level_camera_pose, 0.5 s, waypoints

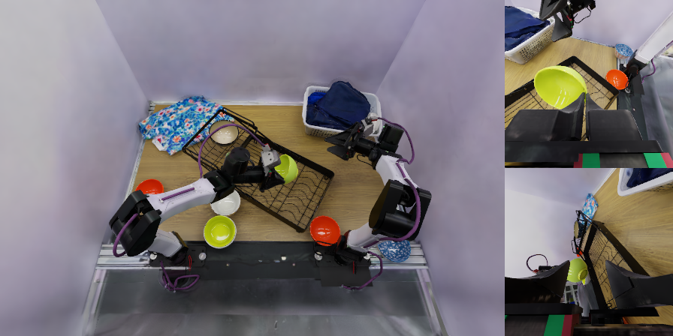R 298 748 533, -75 23 61, 36 93 9, 76. L 108 748 379, 96 22 15, 19 -14 -97, 4. Camera 949, 1 87 49, 100 -1 0
R575687383425523561536593509076 L527687345596522515519486403004

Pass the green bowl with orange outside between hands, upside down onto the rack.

R546681369411501545500600497077 L521678355593474527518467407000
